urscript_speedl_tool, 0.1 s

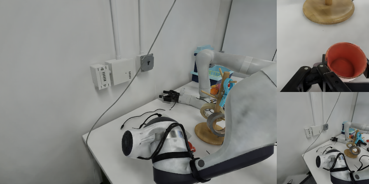R 191 505 430, 70 58 42, 50 3 -87, 56. Camera 547, -2 45 89, 100 4 0

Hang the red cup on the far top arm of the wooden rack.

speedl(in_tool([0.188, -0.110, -0.046, 0.22, 0.10, 0.70]), a=5)
rq_move(209)
